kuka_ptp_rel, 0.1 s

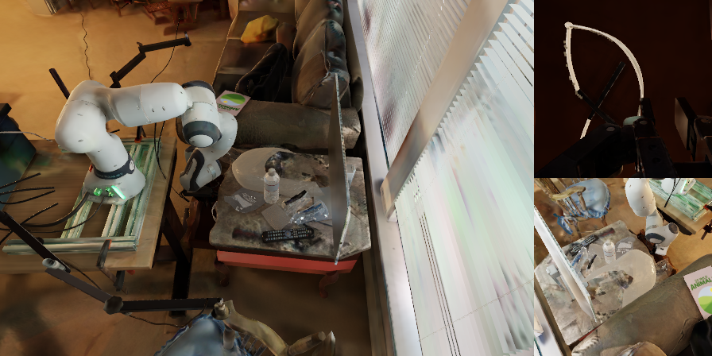R joints 4 82 14 -115 -125 148 53, 243 145 -162, 7 -20 -98, -99 12 -10, 22. Camera 508 -715 1112, 2 63 -78, 100 -3 0

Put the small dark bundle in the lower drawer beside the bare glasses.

PTP_REL {A1 -0.11, A2 -3.16, A3 -0.11, A4 -2.64, A5 3.60, A6 1.62, A7 -4.06}
GRIP(22.4)
